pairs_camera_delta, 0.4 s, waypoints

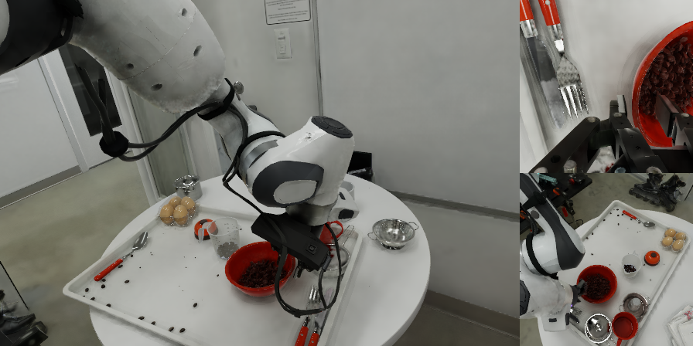R 64 200 716, -14 80 58, -83 -41 38, 30. Camera 576, -14 -89 -43

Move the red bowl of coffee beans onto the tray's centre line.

position x=-5 y=+27 z=+21 rotation rx=-0.1 ry=+0.1 rz=-0.2 grip=+1
